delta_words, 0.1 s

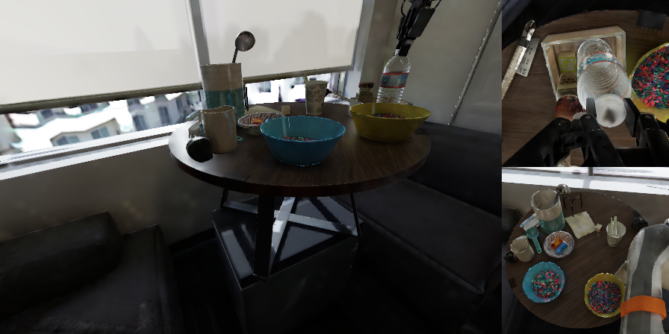R 421 6 649, -14 99 4, -26 0 -96, 29. Camera 202, -3 47 88, 100 6 0

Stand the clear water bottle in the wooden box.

R open 22
